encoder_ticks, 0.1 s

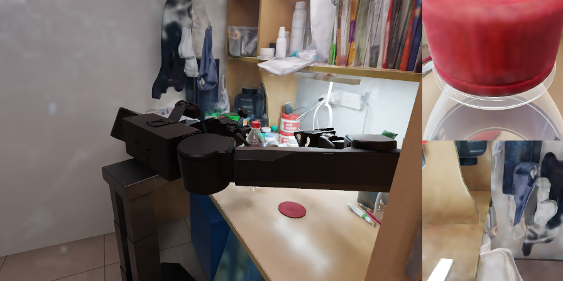R joints -98 54 109 -81 94 -40 17, 641 -176 230, 40 92 1, -92 40 -1, 90. L joints 64 -25 -64 120 76 -1 -39, 431 -100 208, 4 -96 -26, -100 -4 0, 64. Torso joints 160. Base. Camera -251 -630 540, 62 70 -34, 75 -66 0
938,2663,3291,1122,3121,1597,2237,90,2771,1760,1325,3415,2910,2035,1607,64,160,0,0,2048

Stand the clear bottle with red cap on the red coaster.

933,2661,3291,1141,3109,1582,2222,91,2773,1790,1315,3395,2884,2061,1600,23,160,0,0,2048
